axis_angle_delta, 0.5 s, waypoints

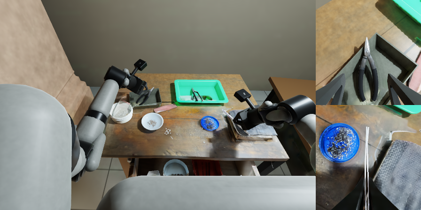R 465 -272 78, 47 23 -85, 46 -89 1, 6. L 660 136 97, 53 -43 -73, -65 -76 -2, 57. Base. Camera 62 57 595, 69 0 -72, 0 -100 0

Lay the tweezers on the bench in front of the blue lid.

right position: -2.4 7.1 -1.2; rotation: 0.03 0.01 1.00 29.8; gripper: 0.0
left rotation: 0.11 -0.54 0.83 0.1; gripper: 5.8
